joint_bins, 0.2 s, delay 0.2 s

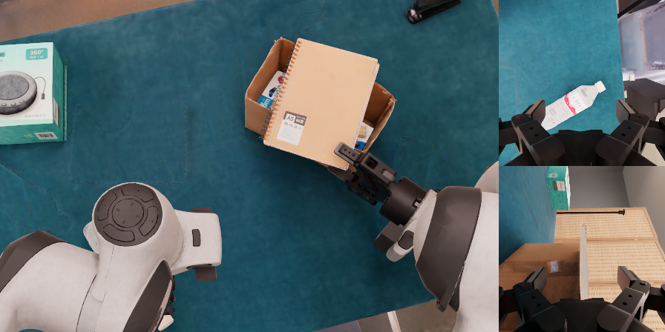R joints -12 19 -21 -157 107 85 52, 440 -251 150, 74 67 0, 0 0 100, 85. L joints -29 -31 -5 -156 -3 125 22, 300 53 245, -1 0 -100, -99 12 1, 85. Camera 118 -33 1252, 29 -6 -95, -21 -98 0

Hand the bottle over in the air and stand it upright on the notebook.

120 128 120 126 113 124 126 255 126 138 141 122 136 144 169 255
